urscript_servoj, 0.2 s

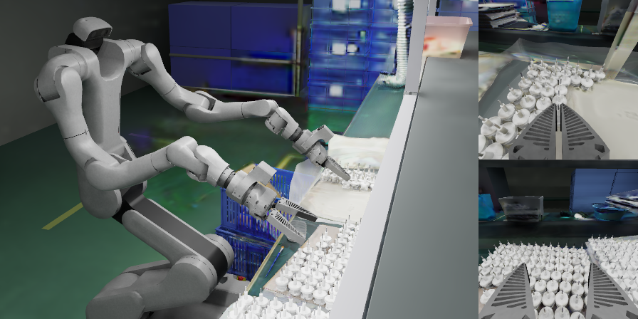R joints -67 1 -1 -102 1 -55 -1, 514 -215 142, 90 1 -44, 1 -100 -1, 119. L joints 59 31 9 -78 -48 48 24, 499 430 47, 75 19 -63, 25 -97 0, 7. Base. Camera 818 -1480 808, -34 87 -34, 93 37 0
servoj([-1.1755, 0.0132, -0.0136, -1.7777, 0.0093, -0.9588, -0.0131]) # right
rq_move(2) # right
servoj([1.0254, 0.5441, 0.1588, -1.3622, -0.8311, 0.8344, 0.4133]) # left
rq_move(239) # left
set_base([0.000, 0.000, 0.0000])

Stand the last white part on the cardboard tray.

servoj([1.0263, 0.5441, 0.1422, -1.3989, -0.8466, 0.8666, 0.4383]) # left
rq_move(246) # left
set_base([0.000, 0.000, -0.0001])
